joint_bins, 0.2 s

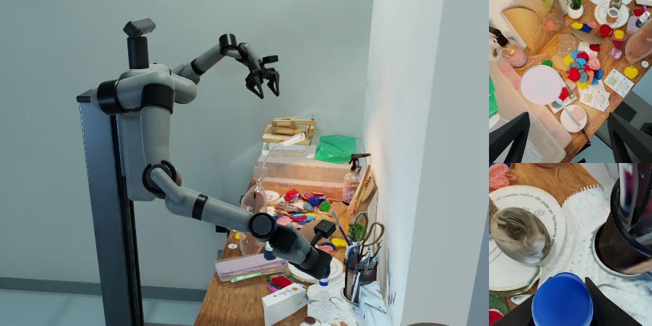R joints -12 36 -1 -74 0 11 -61, 548 -318 73, 45 55 -70, 77 -64 0, 27. L joints 27 76 83 -139 54 68 -74, 368 290 414, 44 -52 -73, -77 -64 0, 67. Camera 452 -1473 794, -9 93 -34, 100 10 0

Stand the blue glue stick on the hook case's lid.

143 144 129 97 139 140 132 59 128 128 128 128 128 128 128 189
